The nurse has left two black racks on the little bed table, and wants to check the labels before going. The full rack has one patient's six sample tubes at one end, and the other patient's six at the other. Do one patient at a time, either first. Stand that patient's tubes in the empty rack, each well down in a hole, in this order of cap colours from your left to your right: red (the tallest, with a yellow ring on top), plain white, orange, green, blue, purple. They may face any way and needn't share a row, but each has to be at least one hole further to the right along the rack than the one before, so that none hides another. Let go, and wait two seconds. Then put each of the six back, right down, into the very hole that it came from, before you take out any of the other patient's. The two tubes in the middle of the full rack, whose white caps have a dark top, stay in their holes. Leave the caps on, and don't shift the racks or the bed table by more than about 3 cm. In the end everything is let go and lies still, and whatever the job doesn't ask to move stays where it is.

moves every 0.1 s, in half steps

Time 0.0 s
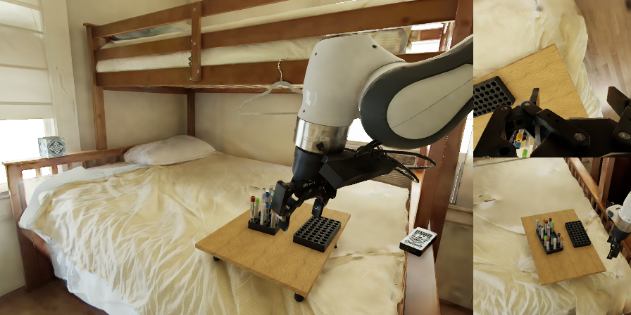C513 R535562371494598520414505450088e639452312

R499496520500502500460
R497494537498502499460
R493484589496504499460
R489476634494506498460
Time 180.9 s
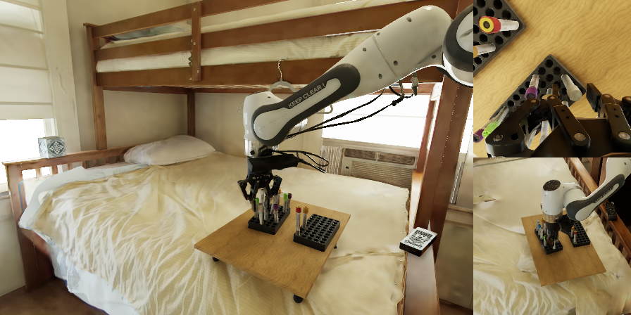C513 R523583438507600503404508473041e606475365

R508496499
R507494498
R504494498
hold
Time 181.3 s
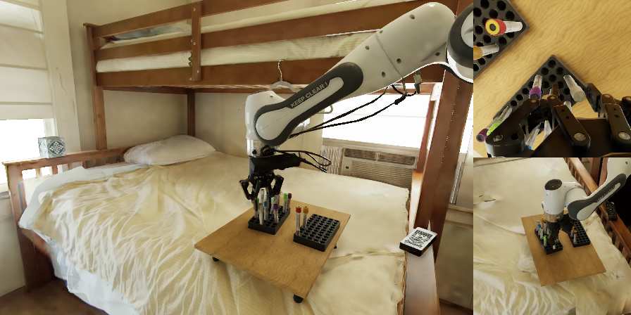C513 R525582438507600503404508473041e606474364

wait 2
R497502500
R496502502
R496502502
R496502502
R496502502
R496502502
R496502502
R497502503
R497502503499500502460
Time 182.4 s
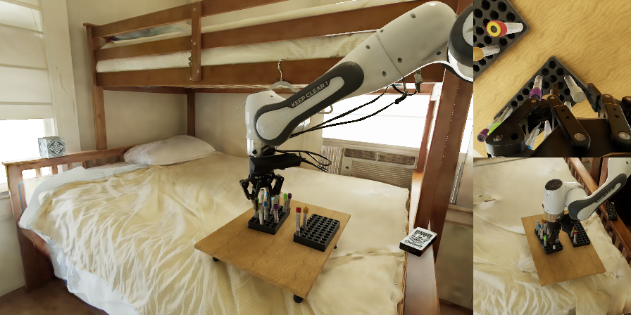C513 R525582438508600504404508473040e606474364

R497502503499500502460
R496500502499500502462
R497500500499500502471
R498500499499500502481
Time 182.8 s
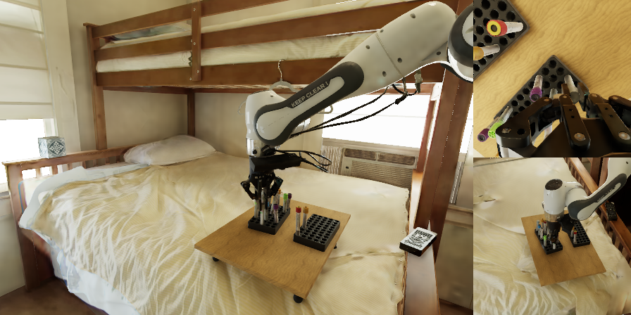C513 R525582438507600504404508473016e607474364

R500500497499500502484
R500486494499500502484
R501470490499500502484
R502424491
R505378491
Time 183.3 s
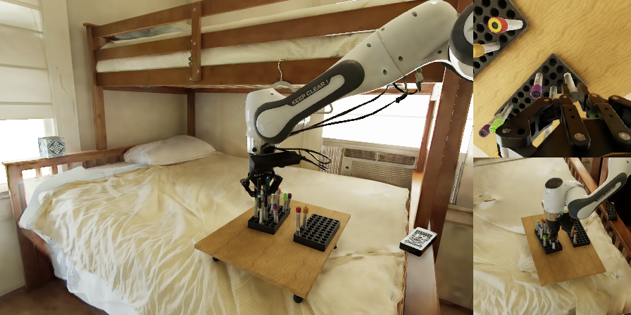C513 R524578439507600505404508473016e607473363

R536344476
R566328462494498500490
R611352437492496504490
R645380418490496505490
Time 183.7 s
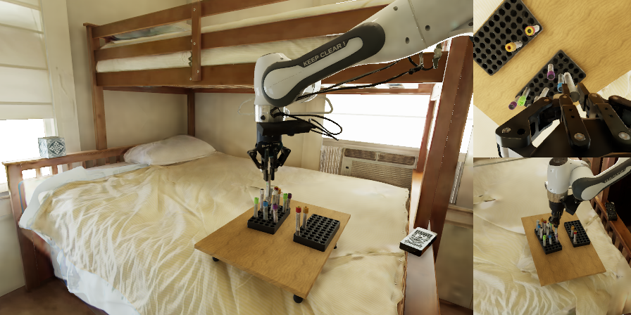C513 R530556438505600505404506474016e614465355

R675422401490496505490
R689450390492496506490
R674508393493496505490
R653556402495498506490
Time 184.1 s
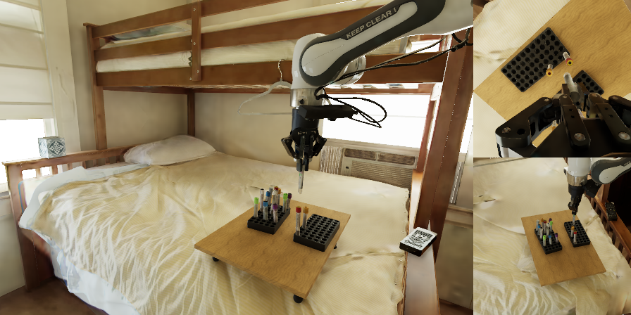C513 R553548428502600501404502474016e627455339

R604608426498498506490
R565640448
R535636464
R518620476
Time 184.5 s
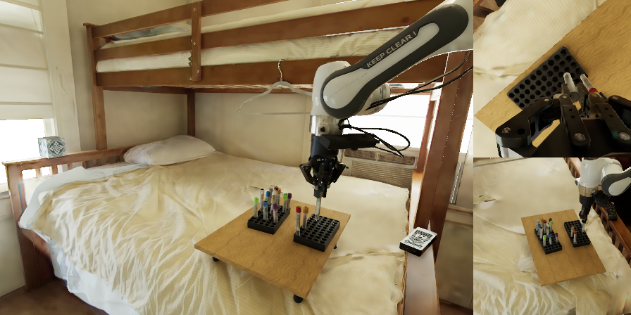C513 R563567421501600500403501474016e631454334

R510584485
R506556492
R507528495
R507510498
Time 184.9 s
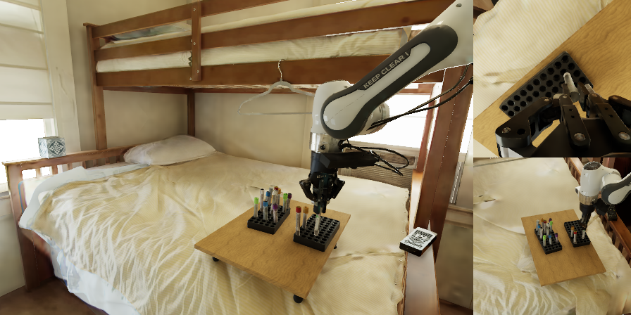C513 R563576420500600500404500474016e629454338

R508502496
R508500496
R508500496
R508500496
R508500496
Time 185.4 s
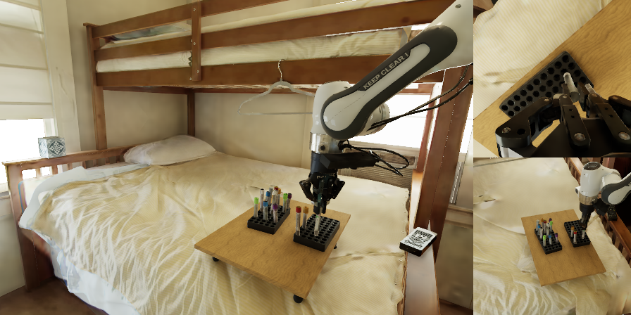C513 R563576420500600500404500474016e629455338

R507500495
R505498494
R502496494
R500496494
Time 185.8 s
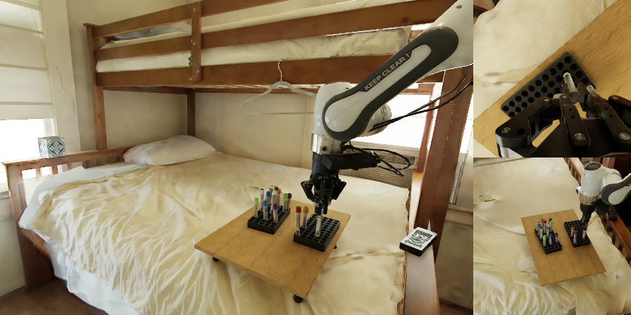C513 R564576420500600500404500473016e630454338

R500496497
hold
hold
hold
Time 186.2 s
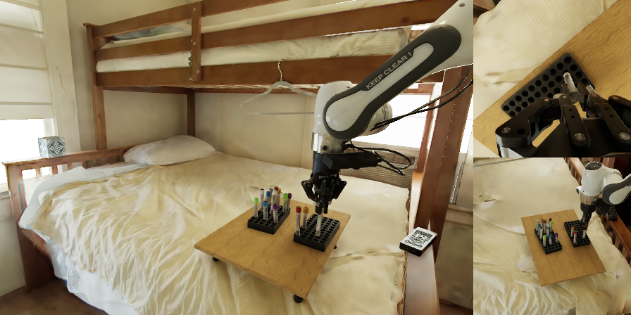C513 R564576420500600500404500473016e630454337

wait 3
R498502499
R500504500
R500508500
R499512502
R499518502
R496524502
R496530502
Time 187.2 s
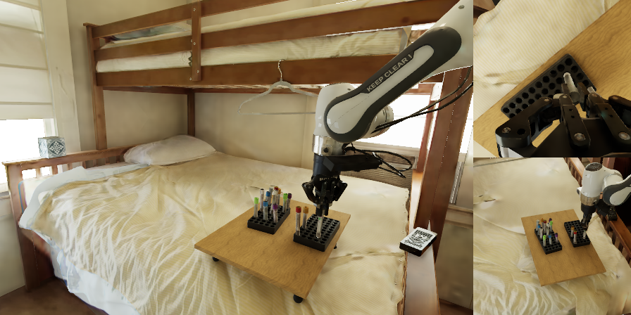C513 R565577419500600500404500473016e630454337

R497534503
R497530503
R497524503
R497516503
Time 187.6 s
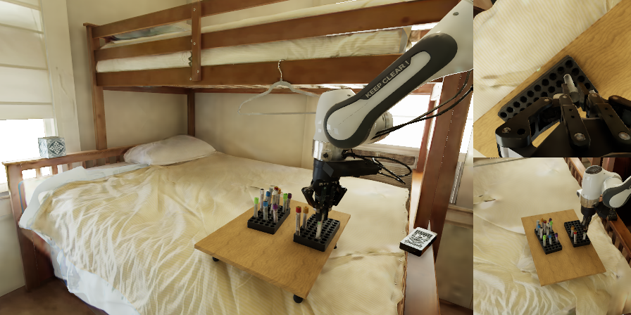C513 R564581419500600500404500473016e629455339

R499512504
R499508504
R499508504
R499508504
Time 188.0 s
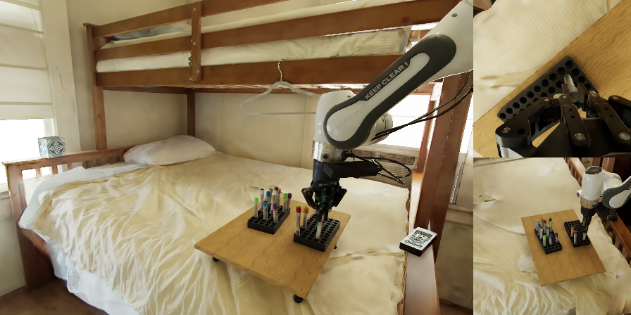C513 R564581419499600500404500473016e629455339

R499506504
R499504504
R499500504
R499498504
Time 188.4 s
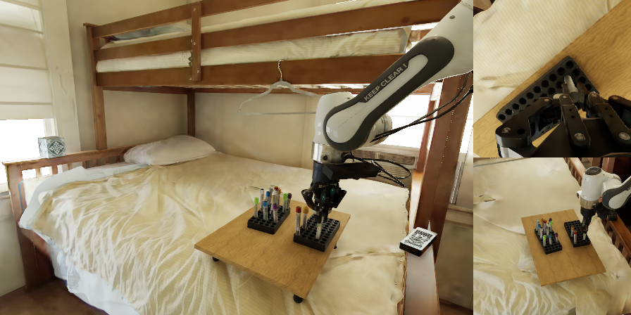C513 R564582419500600500404499473016e628455340

R499498504
R499498504
hold
hold
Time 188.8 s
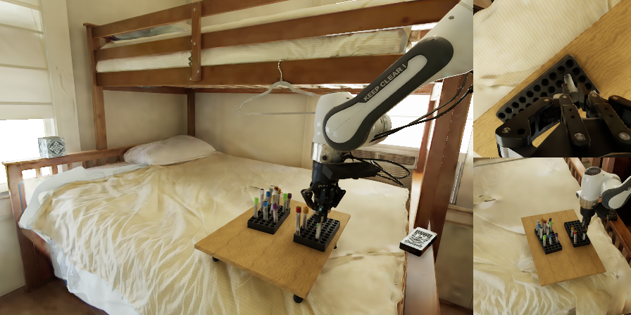C513 R564582420500600500404500472016e628455340

hold
hold
R500498500500500500518
R501498498500500500518
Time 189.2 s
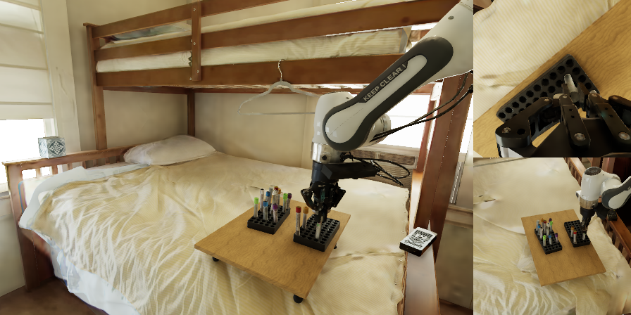C513 R564582420500600500404500473020e628455340

R501498498500500500518
R501498498498500499510
R503484497
R504468495
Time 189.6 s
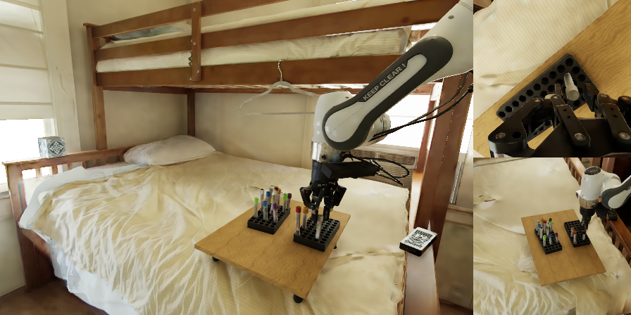C513 R564582420500600500404500473034e628455340

R502436494
R501408496
R476408516
R451422537496500499500
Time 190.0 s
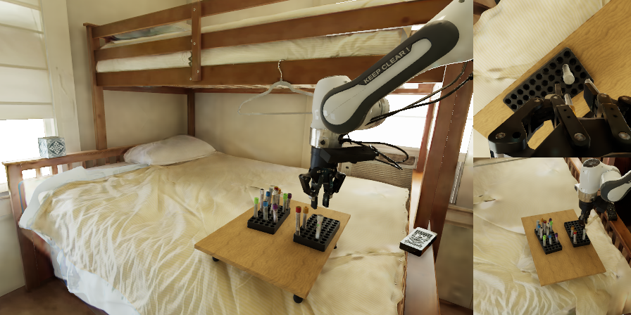C513 R563571423501600501404501473034e629455338

R417460561491500498500
R392496582490500497500
R384524591488500495500
R383540592487500494500
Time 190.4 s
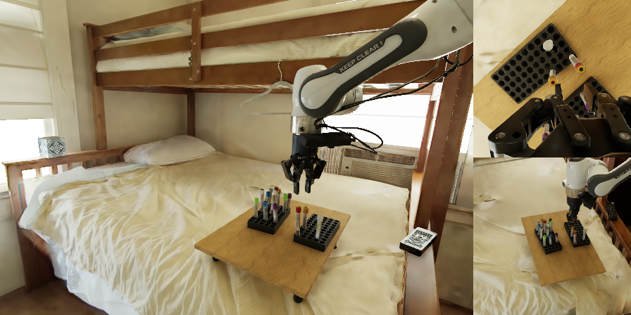C513 R551566433502600499404502473034e623459348

R399540580487500494500
R414532568488498495500
R435520550491498498500
R450510534
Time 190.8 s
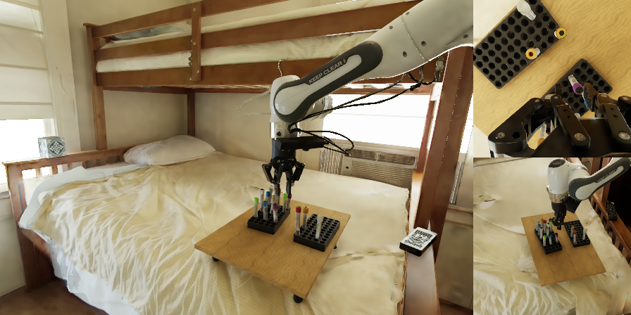C513 R540571443504600494404502473034e615468361

R467502517
R479498506
R486498498
R490498494
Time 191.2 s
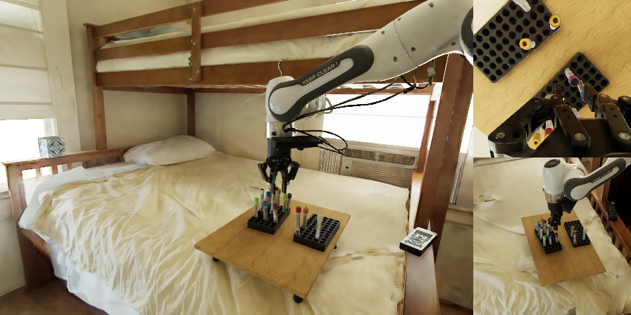C513 R538571445504600493404502473034e613471364

R491500492
R494502495
R497502497
hold
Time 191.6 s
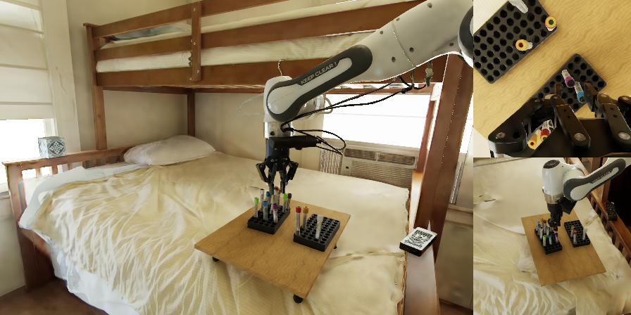C513 R536571444504600493404502472034e612471364

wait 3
R497516503
R494532508501500498500
R495554506
R495572503
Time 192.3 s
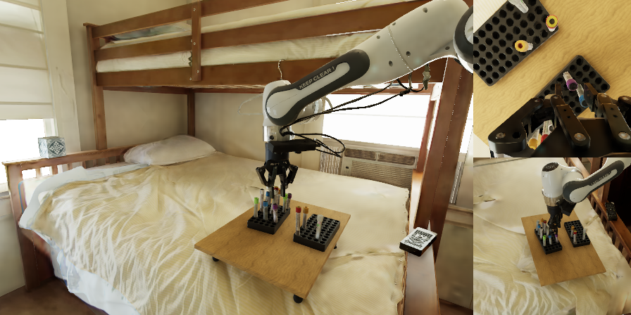C513 R537575444506599492404503472034e612473366

R495568503
R498556499
R501534498506500502500
R501516498506500502500
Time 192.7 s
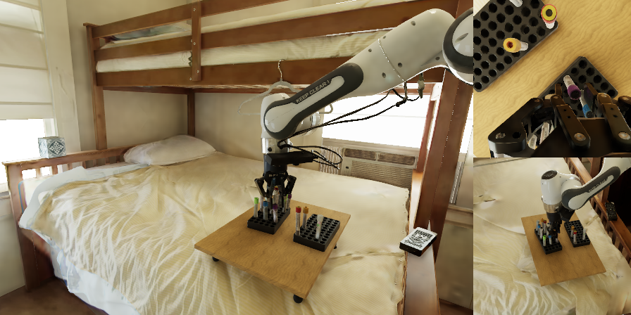C513 R536584444506599491404503472034e610475368

R503504500506500502500
R502500501506500502500
R503500500506500502500
hold
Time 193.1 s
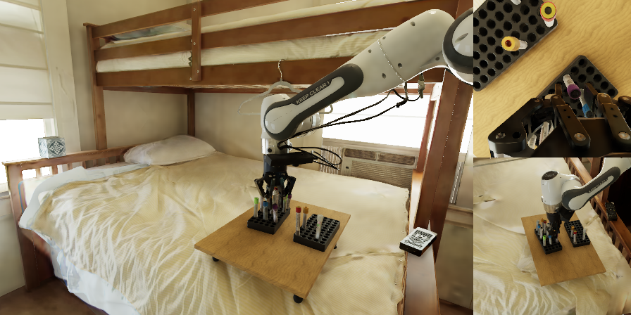C513 R536584444505600492404503472034e610475368

R504500498
R505498497
R505496497
R505496497
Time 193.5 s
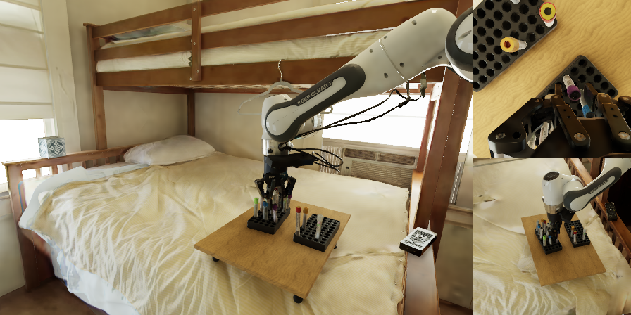C513 R536584444505600494404503472034e610474367

R504496498
R503498500500500500466
R499500502500500500466
R500502500500500500469
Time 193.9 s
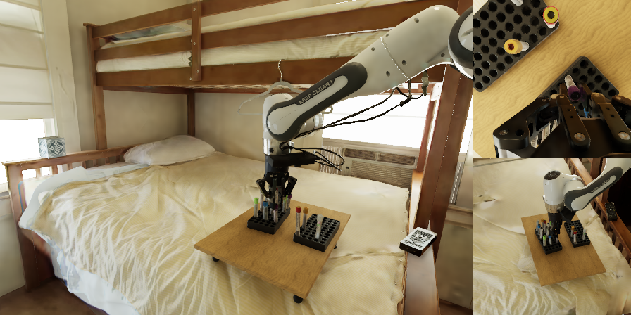C513 R537583444505600494404503472022e611474367

R501502496499500502478
R501488493499500502485
R503476490499500502485
R502434491499500502485
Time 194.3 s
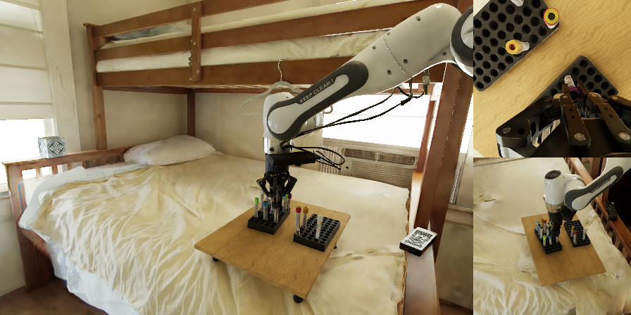C513 R537582444505600495404503472015e611472365

R502398494
R524368494
R544354495496500502490
R586378488497500503490
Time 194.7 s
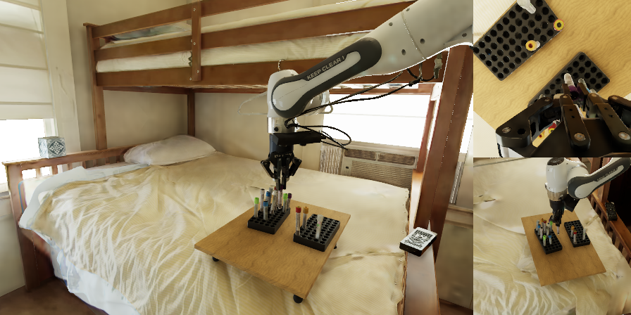C513 R540565445505600498404504473015e616467360

R623410481498498506490
R655454471498498506490
R672486464499496507490
R666522462501496508490
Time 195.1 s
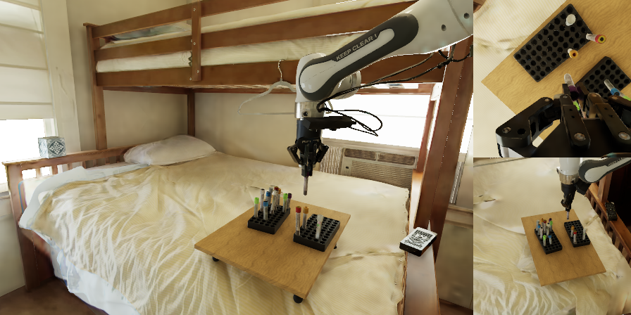C513 R562556444504600499403504474015e625459349

R658546461502496510490
R620574463501496508490
R587594469499496507490
R543594476499496507490
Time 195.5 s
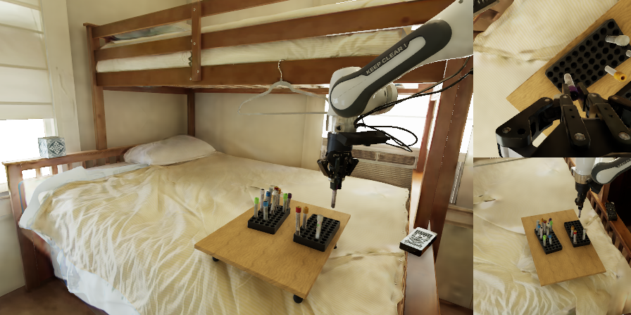C513 R582567440502600501403503475015e632455342

R514588486498496506490
R498564493498496506490
R490544502499496504490
R489524509499496504490
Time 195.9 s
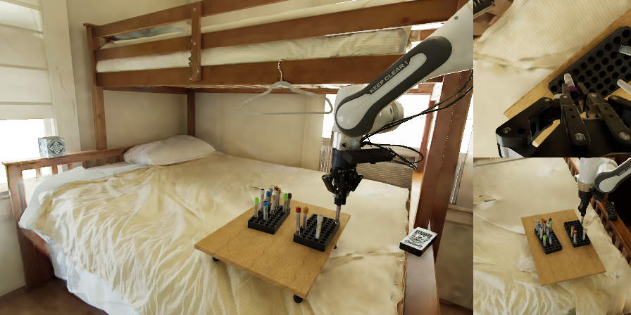C513 R585576438502600501403502474015e632455343

R488512511499496504490
R488504511497496503490
R490504512497496503490
R490504512
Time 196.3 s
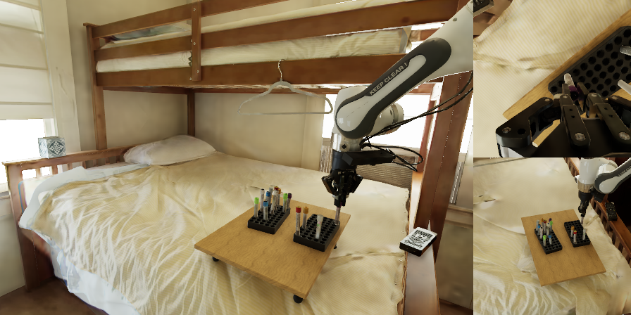C513 R585577438502600501403502474015e632455343

R490504512497496503490
R490502512
R488502511
R491500508
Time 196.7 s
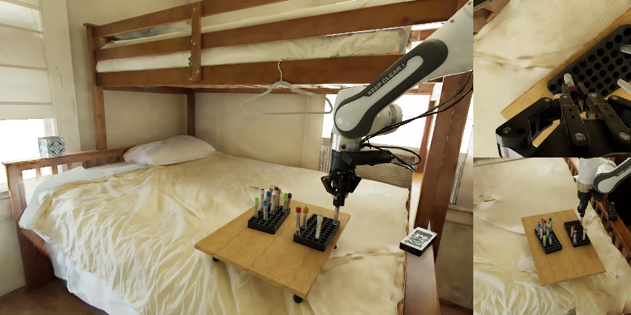C513 R584578439501600500404501473015e631456344

R492500504
hold
hold
R503498497
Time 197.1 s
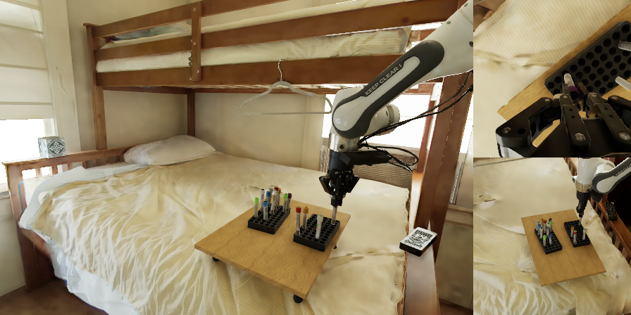C513 R583578439500600500404500473015e631456345

R504498495
R504498495
R504498495
R504498495
R504498495
R503498497
R503498497
R501496498
R501496498
hold
R501500498
R503502500
R503508500
R502512501
R500520500
R500528500
R500534500
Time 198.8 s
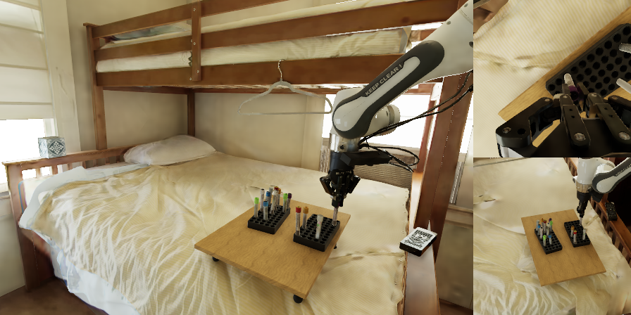C513 R584579439501600499404500473015e631456346

R500540503
R499536504
R499534504
R499526504
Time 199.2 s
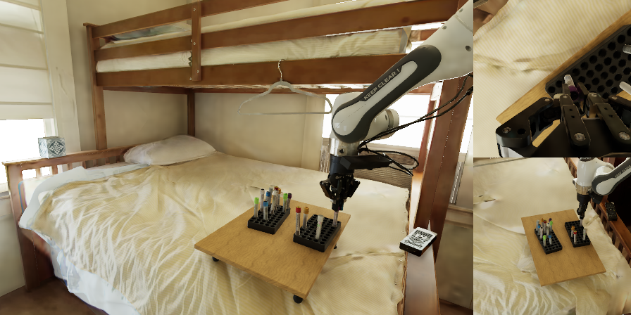C513 R584582438501600498404500473015e631457347

R498520506
R499516507
R499516507
R499516507
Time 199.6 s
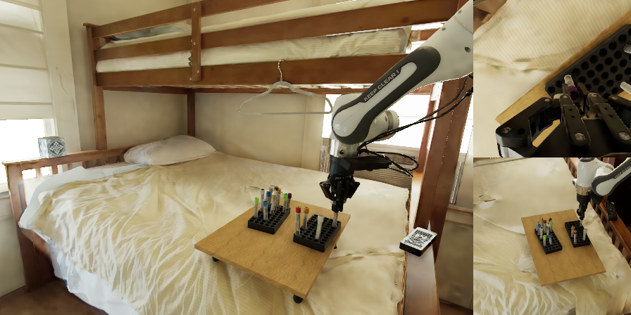C513 R584582438500600499404500473015e630457347

R500514506
R500510506
R500504506
R502502504
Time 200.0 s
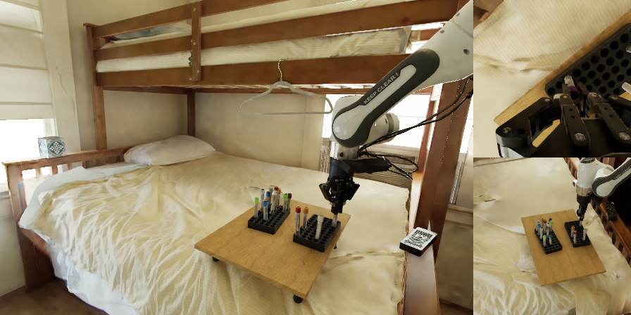C513 R583584439500600499404500473015e630457348

R502502504
hold
hold
hold
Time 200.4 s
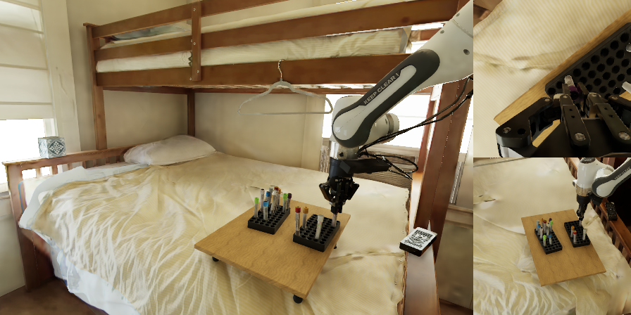C513 R583584439500600500404500472015e630457348

hold
R502502501500500500519
R501500498500500500519
R501500498500500500519
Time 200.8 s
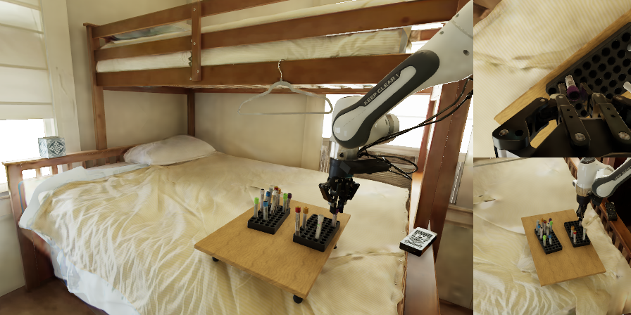C513 R583584439500600500404500472024e630457348

R500498497500500500510
R498476496
R500456494
R497428495
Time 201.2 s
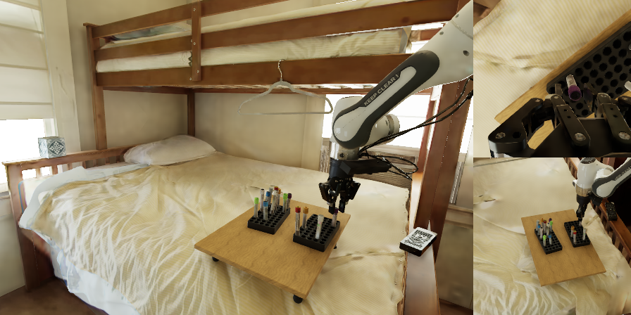C513 R584583440500600501404500472034e630457348

R492404494498498499500
R453408497496486499500
R412420502493472499500
R364448509491452498500
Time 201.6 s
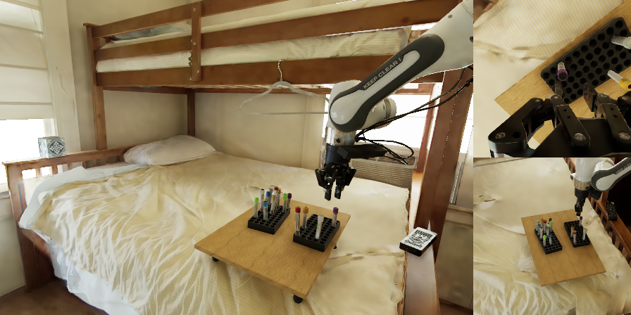C513 R578572441500600502406501466034e630457346

R334472517487440497500
R321494527485428496500
R316506536484422494500
R329510539484422494500
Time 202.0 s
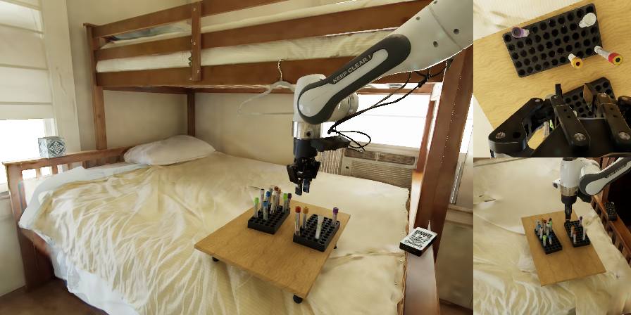C513 R553570443502600499423501436034e622462355

R339508539484426494500
R364504534485438496500
R383498530487448497500
R414494522491466498500
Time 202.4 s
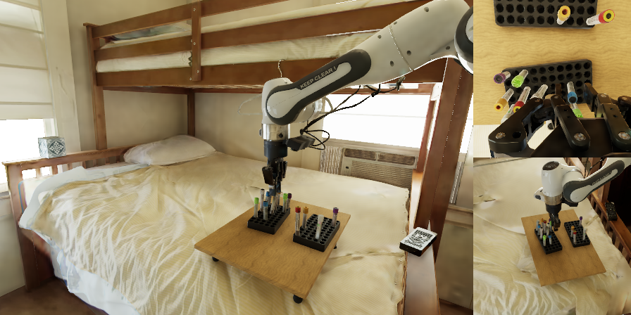C513 R534573448505600497445500416034e612473366

R437490515493480499500
R462488507493488499500
R479486500493492499500
R488484495493494499500
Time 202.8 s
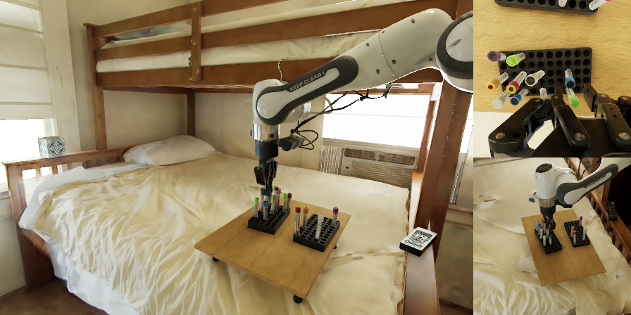C513 R529573450505600496449499414034e608478370

R491484492494494498500
R491484489494494498500
R492486488496494499500
R492488491496496499500
